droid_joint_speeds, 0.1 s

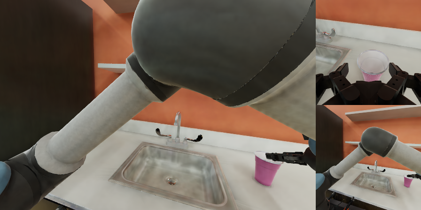R joints -261 -42 67 -102 -30 -105, 465 -678 268, 84 24 -48, 29 -96 2, 85. Camera -62 -324 508, 95 25 -16, 27 -96 6

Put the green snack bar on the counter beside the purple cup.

[0.51, -0.78, 0.83, -0.07, -0.42, -0.61, 0.00]
